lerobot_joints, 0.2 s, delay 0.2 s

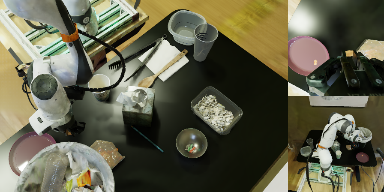R joints -57 19 16 -136 -15 153 18, 392 -318 127, -1 -1 -100, 73 69 -2, 22. Camera 863 -366 1168, -35 30 -89, 64 77 0
{"j1.pos": -56.7, "j2.pos": 19.0, "j3.pos": 16.3, "j4.pos": -136.1, "j5.pos": -14.9, "j6.pos": 153.4, "j7.pos": 18.3, "grip.pos": 25}

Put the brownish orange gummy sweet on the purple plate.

{"j1.pos": -60.9, "j2.pos": 24.8, "j3.pos": 12.4, "j4.pos": -132.6, "j5.pos": -14.2, "j6.pos": 156.5, "j7.pos": 14.8, "grip.pos": 0}
